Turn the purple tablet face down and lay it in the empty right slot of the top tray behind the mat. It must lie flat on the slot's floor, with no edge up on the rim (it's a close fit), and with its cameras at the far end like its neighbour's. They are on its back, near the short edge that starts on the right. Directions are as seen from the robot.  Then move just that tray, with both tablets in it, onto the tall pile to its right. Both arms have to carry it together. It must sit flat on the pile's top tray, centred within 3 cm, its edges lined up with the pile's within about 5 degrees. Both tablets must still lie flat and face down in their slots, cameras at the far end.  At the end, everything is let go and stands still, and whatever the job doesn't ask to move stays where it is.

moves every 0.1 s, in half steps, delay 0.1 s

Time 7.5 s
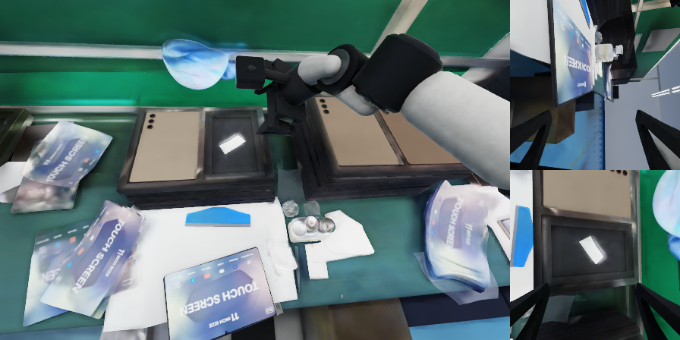C562 R510580325450583523495471595089e584529239 L458639205571513569513401504089e419539171

L509524491494484484500
L503510497496494494500
hold
hold
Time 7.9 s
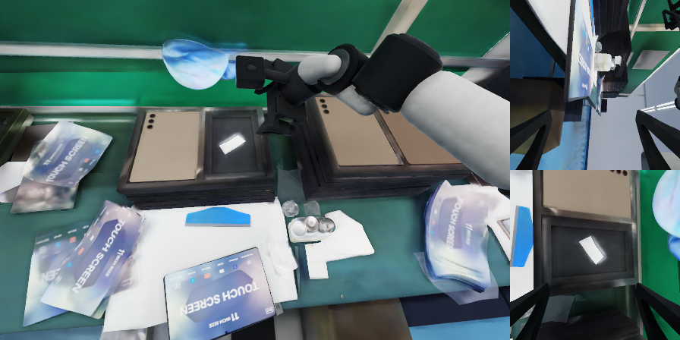C562 R510580325450583523495471595089e584529239 L459643203567510573506400507089e422545168

hold
L513508510498496499500
L524518520498492499500
L544526535500490500500
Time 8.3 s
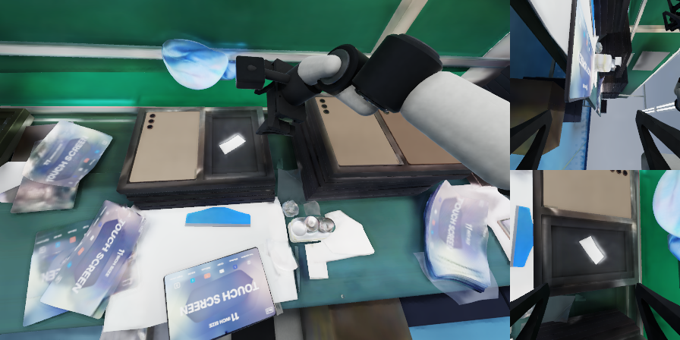C562 R510580325450583523495471595089e584529239 L461644204566510575506401508089e423547168

L556526547500490500500
L553514552500494500500
L546504554
L529498548
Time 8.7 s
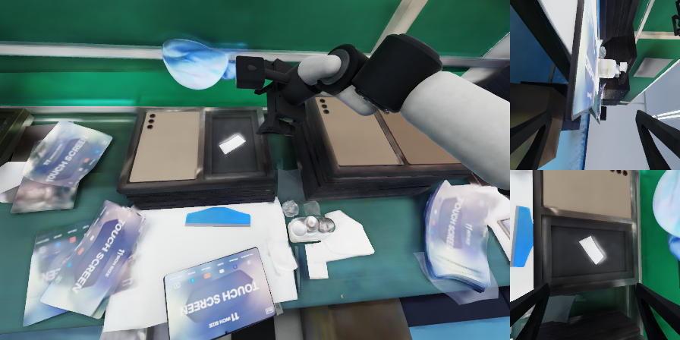C562 R510580325450583523495471595089e584529239 L471648213563510577505401509089e425551168

L523500537
L516502518499500502460
L507500508500500500460
L501500503499500502460
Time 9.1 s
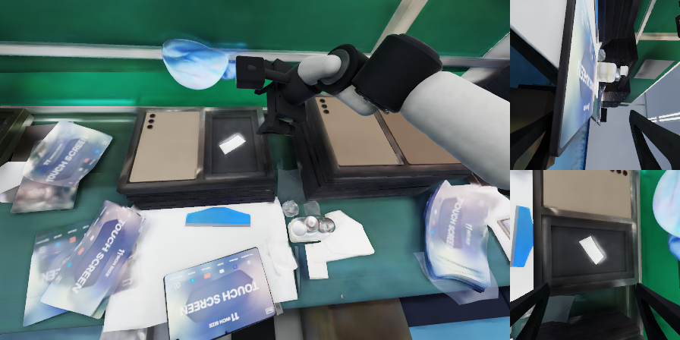C562 R510580325450583523495471595089e584529239 L474647217562510578505401509055e425552169

L502500501499500502460
L504500502500500500460
L503498503502500501476
L502498501500500500494
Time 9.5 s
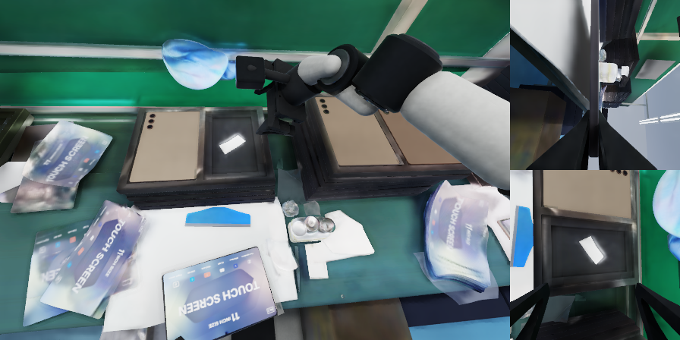C562 R510580325450583523495471595089e584529239 L474648217562511578506401509006e425552169

L501498503500500500494
L501498503500500500494
hold
hold
